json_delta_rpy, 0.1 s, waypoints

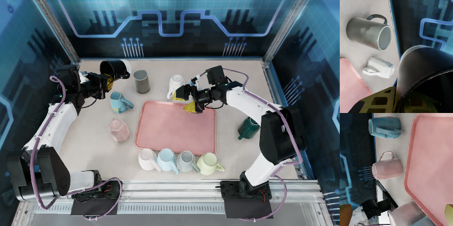R 326 -40 169, 3 87 -49, 2 -50 -87, 93. L 397 251 236, 75 -49 -45, 45 -12 88, 6. Camera -115 0 850, 50 1 -87, 0 -100 -1

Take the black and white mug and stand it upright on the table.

{"right": {"position": {"x": 18.0, "y": 22.5, "z": -34.3}, "rotation": {"roll": -6.0, "pitch": -18.4, "yaw": 1.3}}, "left": {"position": {"x": -10.2, "y": 42.9, "z": 16.9}, "rotation": {"roll": 4.8, "pitch": 6.8, "yaw": 7.8}, "grip": 0.00}}
